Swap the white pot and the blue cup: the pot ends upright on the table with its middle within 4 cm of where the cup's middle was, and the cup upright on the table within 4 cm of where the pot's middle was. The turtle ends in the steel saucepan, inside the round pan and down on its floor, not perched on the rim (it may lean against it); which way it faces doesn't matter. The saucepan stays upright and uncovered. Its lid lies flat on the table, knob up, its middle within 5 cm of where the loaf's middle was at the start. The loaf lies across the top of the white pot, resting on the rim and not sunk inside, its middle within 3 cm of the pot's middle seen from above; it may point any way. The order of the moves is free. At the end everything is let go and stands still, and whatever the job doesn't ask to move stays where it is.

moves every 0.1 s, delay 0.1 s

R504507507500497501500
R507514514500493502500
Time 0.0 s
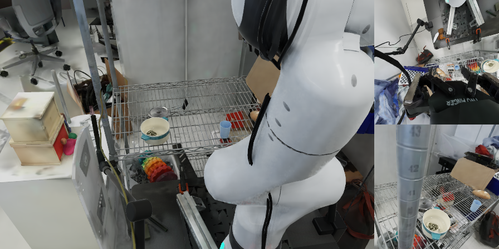C540 R559593449524597490403525508088e539522337

R514528528500486504500
R521540539499481506500
R527553550499476508500
R529560557498473509500
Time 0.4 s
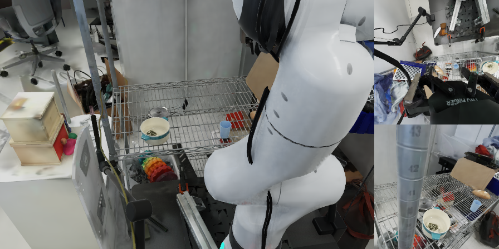C540 R562600457522597493403522495088e540522343

R530564561498471510500
R530563564499471511500
R531560567499470511500
R532559569499470511500
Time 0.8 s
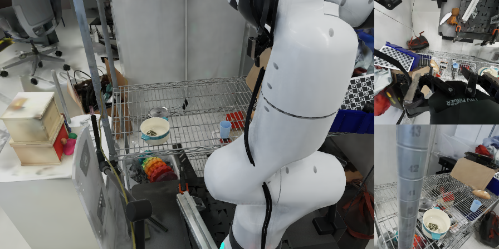C540 R571619473514599497406513468088e542525359

R531561567499470510500
R530565566500470510500
R525568558500473509500
R521569552500476509500
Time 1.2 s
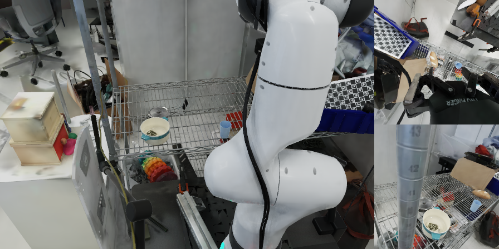C540 R580638489506600499419504442088e547533379

R515566542501483506500
R511563536501490504500
R507560528501495503500
R504558522502497503500
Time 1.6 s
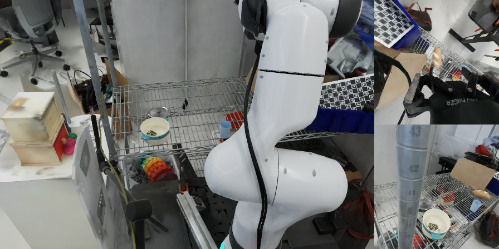C540 R585658498502600498429500430088e552544394

R502548517502498503500
R502539513502499502500
R501522510
R500509509502499502500
